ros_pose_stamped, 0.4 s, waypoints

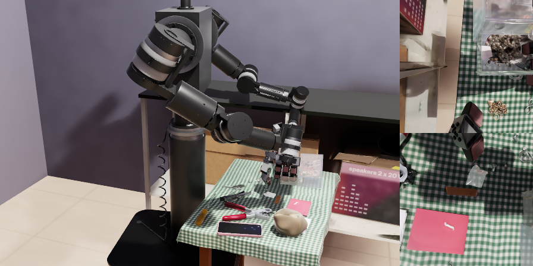R 450 -16 55, -76 39 -51, 65 46 -61, 117, tips -36 85 167, 66 209 226, 56 229 195, 55 251 166. L 469 272 60, -82 -24 -52, -55 55 62, 116, tips -32 -93 163, 52 -217 211, 54 -232 176, 37 -256 151. Base. Camera 455 -1822 945, -18 92 -34, 98 19 0
right_pose: {position: {x: 0.4497, y: -0.0155, z: 0.0547}, orientation: {x: -0.513, y: -0.702, z: 0.076, w: 0.488}}
right_gripper: {position: 0.1166}
right_thumb: {thumb_x: -0.0361, thumb_y: 0.0847, thumb_z: 0.1673}
right_index: {index_x: 0.0661, index_y: 0.2090, index_z: 0.2259}
right_middle: {middle_x: 0.0560, middle_y: 0.2290, middle_z: 0.1950}
right_ring: {ring_x: 0.0548, ring_y: 0.2512, ring_z: 0.1658}
left_pose: {position: {x: 0.4693, y: 0.2718, z: 0.0599}, orientation: {x: 0.454, y: -0.745, z: -0.129, w: 0.472}}
left_gripper: {position: 0.1165}
left_thumb: {thumb_x: -0.0321, thumb_y: -0.0927, thumb_z: 0.1626}
left_index: {index_x: 0.0523, index_y: -0.2173, index_z: 0.2113}
left_middle: {middle_x: 0.0538, middle_y: -0.2316, middle_z: 0.1756}
left_ring: {ring_x: 0.0370, ring_y: -0.2564, ring_z: 0.1511}
base: {forward: 0.0000, left: 0.0000, turn_left: 0.000}

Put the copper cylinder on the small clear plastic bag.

right_pose: {position: {x: 0.4504, y: -0.0124, z: 0.0553}, orientation: {x: -0.513, y: -0.702, z: 0.076, w: 0.488}}
right_gripper: {position: 0.1167}
right_thumb: {thumb_x: -0.0353, thumb_y: 0.0853, thumb_z: 0.1670}
right_index: {index_x: 0.0647, index_y: 0.2089, index_z: 0.2258}
right_middle: {middle_x: 0.0541, middle_y: 0.2285, middle_z: 0.1946}
right_ring: {ring_x: 0.0534, ring_y: 0.2505, ring_z: 0.1654}
left_pose: {position: {x: 0.4698, y: 0.2719, z: 0.0600}, orientation: {x: 0.453, y: -0.745, z: -0.129, w: 0.472}}
left_thumb: {thumb_x: -0.0322, thumb_y: -0.0928, thumb_z: 0.1624}
left_middle: {middle_x: 0.0532, middle_y: -0.2315, middle_z: 0.1756}
left_ring: {ring_x: 0.0366, ring_y: -0.2563, ring_z: 0.1511}
base: {forward: 0.0000, left: 0.0000, turn_left: 0.004}
